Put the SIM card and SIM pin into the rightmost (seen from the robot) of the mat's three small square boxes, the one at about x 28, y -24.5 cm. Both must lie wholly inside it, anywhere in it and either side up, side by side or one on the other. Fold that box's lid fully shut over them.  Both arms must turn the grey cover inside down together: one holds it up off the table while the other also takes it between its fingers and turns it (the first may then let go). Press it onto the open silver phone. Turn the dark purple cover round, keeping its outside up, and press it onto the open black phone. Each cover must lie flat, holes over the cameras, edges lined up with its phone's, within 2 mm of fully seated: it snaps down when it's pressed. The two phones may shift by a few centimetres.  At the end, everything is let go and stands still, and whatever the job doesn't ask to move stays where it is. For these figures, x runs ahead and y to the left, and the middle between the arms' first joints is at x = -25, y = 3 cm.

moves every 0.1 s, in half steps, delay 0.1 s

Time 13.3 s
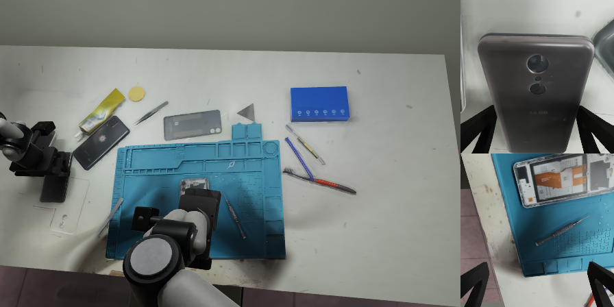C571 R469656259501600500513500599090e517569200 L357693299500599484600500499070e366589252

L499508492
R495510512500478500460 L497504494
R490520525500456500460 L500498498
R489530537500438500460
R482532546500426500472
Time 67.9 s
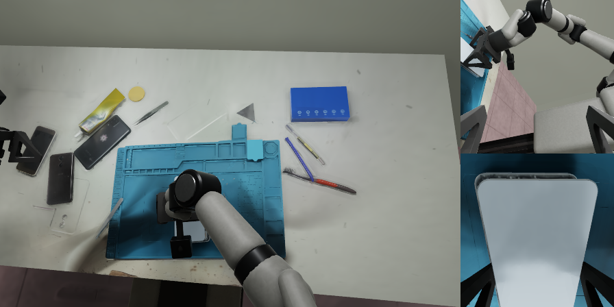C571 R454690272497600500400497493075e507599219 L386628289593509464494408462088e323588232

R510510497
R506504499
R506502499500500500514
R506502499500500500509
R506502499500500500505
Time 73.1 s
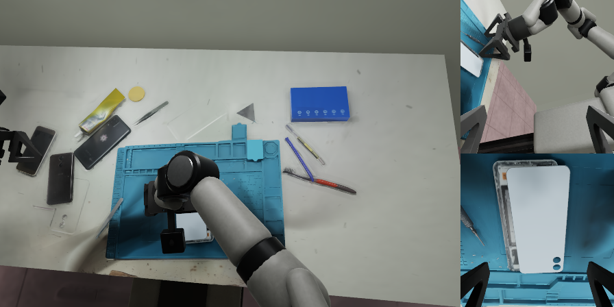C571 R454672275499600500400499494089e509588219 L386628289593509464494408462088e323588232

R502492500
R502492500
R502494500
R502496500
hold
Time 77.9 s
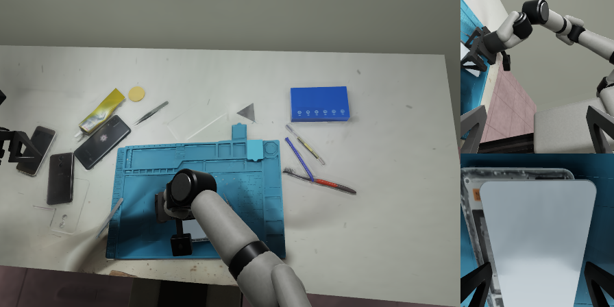C571 R453692274501600501400501490084e505601220 L386628289593509464494408462088e323588232

hold
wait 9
R502498498500500500484
R502496498500500500484
R500496498500500500492
R500496500500500500494
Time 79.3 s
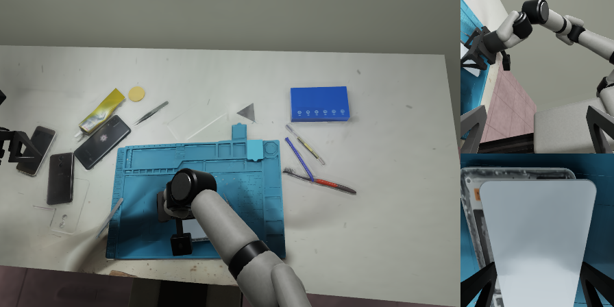C571 R453692274501600501400501491075e505601220 L386628289593509464494408462088e323588232

R500498500500500500494
R500496498500498500494
R500496498500500500504
R500500500
hold
R500502500
R500500500
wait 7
R498490500
R498482500
R504476500
R511470505
R521478506502502498500
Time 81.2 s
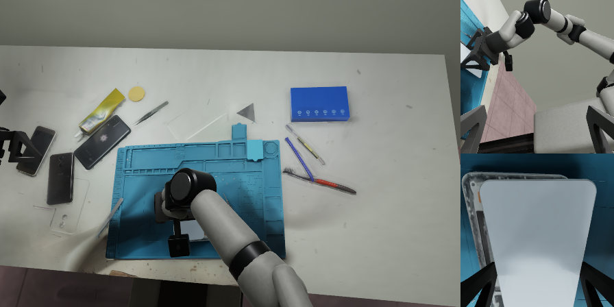C571 R453689273499600500400499491075e506600220 L386628289593509464494408462088e323588232

R524490504
R522496502500502498500
R516496503
R510496503
R506496503
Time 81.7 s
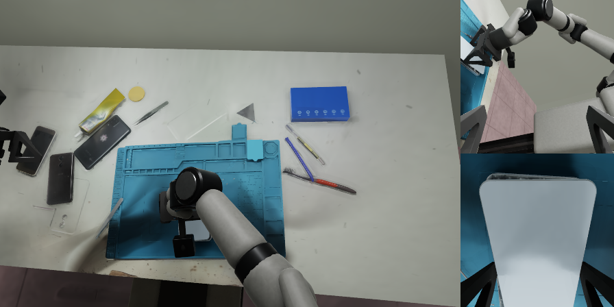C571 R456689272500600500400500492075e507598219 L386628289593509464494408462088e323588232

R506496503
R504496504
R504496504
R504496504
R502496504
hold
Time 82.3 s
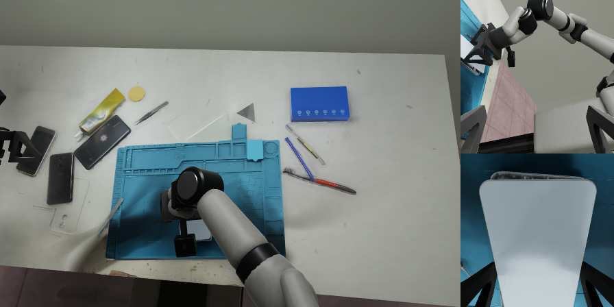C571 R457688273501600500400501492075e507598219 L386628289593509464494408462088e323588232

hold
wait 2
R500500500500506500500
R502502500500510500500
R504502500500510500500
R508506497500508498500
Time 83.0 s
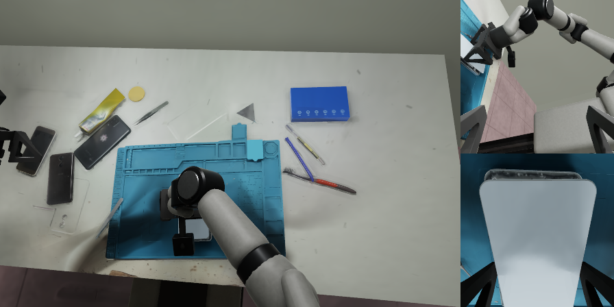C571 R456688273499600500400499496075e508597219 L386628289593509464494408462088e323588232

R506504495500506498500
R506504495
R504506496
R504506496
R504506496
R504506496
R504506496
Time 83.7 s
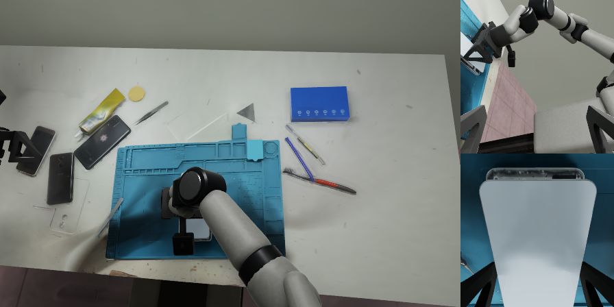C571 R457687274500600501400500499075e508597218 L386628289593509464494408462089e323588232

R502504496
hold
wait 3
R500500498
R500502496
R502504496
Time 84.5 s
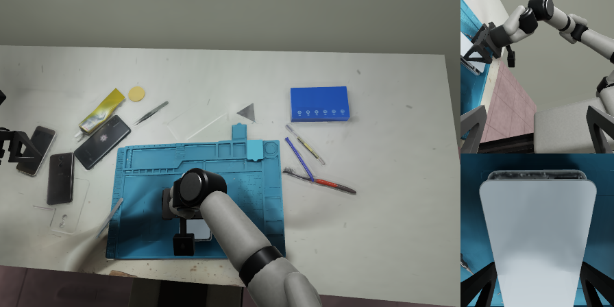C571 R458688273500600501400500499075e508597218 L386628289593509464494408462089e323588232

R499506494
R500508496
R498508498
R498506498
R498506500
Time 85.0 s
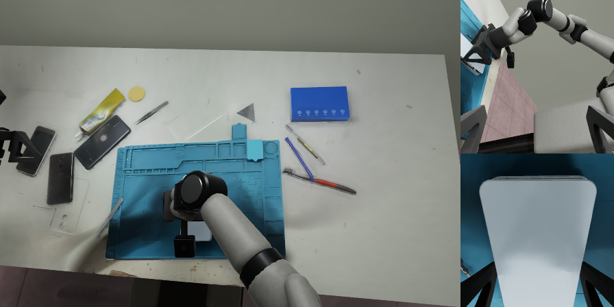C571 R458689272501600500400501500075e508598218 L386628289593509464494408462089e323588232

R498504500
hold
hold
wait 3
R498502500
R498502502
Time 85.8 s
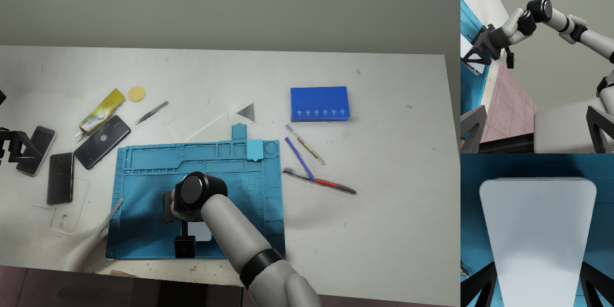C571 R458690272501600500400501500075e508598217 L386628289593509464494408462089e323588232

R498506502
R498506500
R498506498
R500506500
R500506500
R498506500
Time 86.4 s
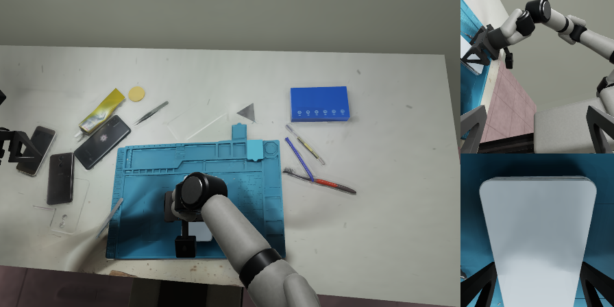C571 R458691272501600501400501499075e508599218 L386628289593509464494408462089e323588232

R498504498
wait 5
R500506498
R500508498
R500508496
R498506498
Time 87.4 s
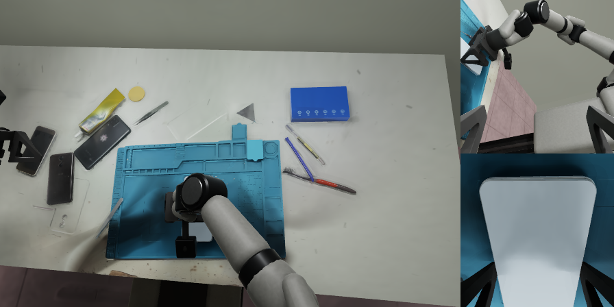C571 R458692272501600500400501500075e508600218 L386628289593509464494408462089e323588232

R500508496
R500508496
R499508494
R499508494
R499508494
R499508494
R499508494
R501508494
R499508494
R499508494
R499508494
R499508494
R500504496
R500498498
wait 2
R500498498500502500514
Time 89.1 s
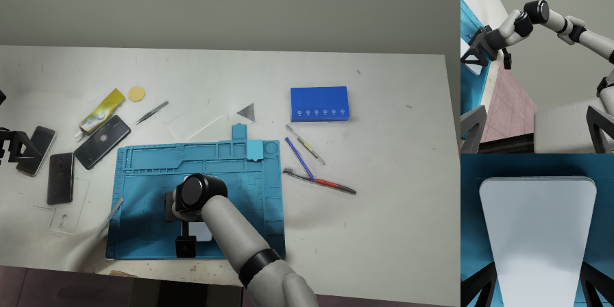C571 R458692272500600501400500499075e508600218 L386628289593509464494408462089e323588232

R498498498500500500510
R498500498500500500506
hold
R500496502
R502496502
R500482502
R500466502
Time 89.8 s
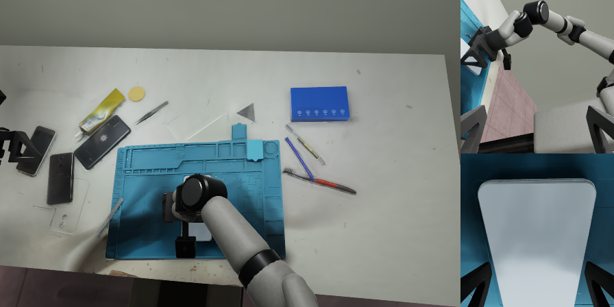C571 R457692272499600500400499500085e508598217 L386628289593509464494408462089e323588232

R502440504500500500505
R509424507502500498505
R509420507
R506424503
R508444501
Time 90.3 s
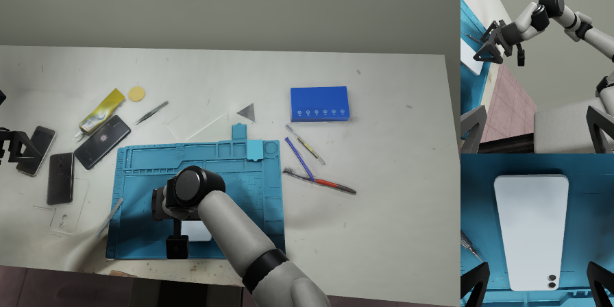C571 R456678272499600500400499500089e510591217 L386628289593509464494408462089e323588232

R508462503
R506482499
R504492500
R502496500
R502496500
